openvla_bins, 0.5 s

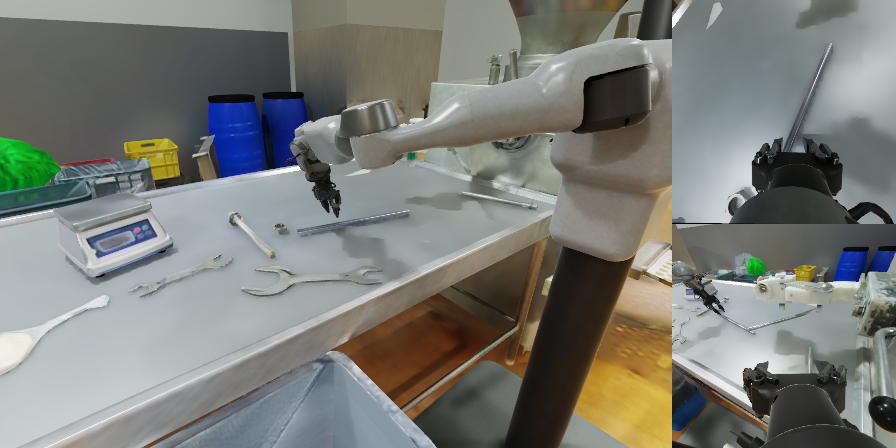R 735 -276 1171, -72 38 58, 46 -36 81, 89. L -11 -37 1150, 21 65 73, 73 40 -56, 41. Camera 506, -1 -91 -41

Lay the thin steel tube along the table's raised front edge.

128 128 128 128 128 128 255 158 122 143 104 166 153 120
